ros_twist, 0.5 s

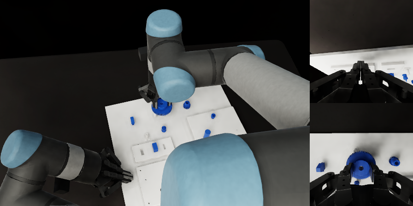R 632 -40 65, 0 0 -100, 24 -97 0, 31. L 417 61 33, 5 -67 -74, 100 7 0, 1. Camera 153 -10 755, 57 -1 -82, -2 -100 0

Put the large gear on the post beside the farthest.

right_twist: {linear: {x: -0.016, y: 0.018, z: -0.005}, angular: {x: 0.00, y: 0.00, z: 0.00}}
right_gripper: {position: 0.000}
left_twist: {linear: {x: 0.000, y: 0.000, z: 0.000}, angular: {x: 0.00, y: 0.00, z: 0.00}}
left_gripper: {position: 0.000}
